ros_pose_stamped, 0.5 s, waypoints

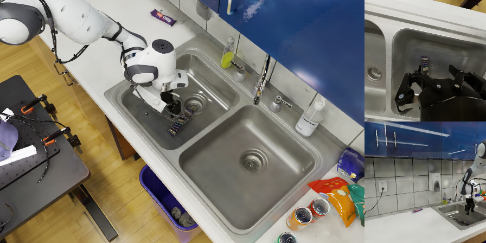R 560 -267 25, -7 -3 -100, -22 98 -1, 88. Camera 165 -863 1118, 33 40 -86, 77 -64 0
pose: {position: {x: 0.5600, y: -0.2668, z: 0.0250}, orientation: {x: 0.111, y: -0.993, z: 0.011, w: 0.034}}
gripper: {position: 0.0876}

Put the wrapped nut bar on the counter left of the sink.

pose: {position: {x: 0.6208, y: -0.2872, z: -0.0821}, orientation: {x: 0.135, y: -0.991, z: -0.002, w: 0.001}}
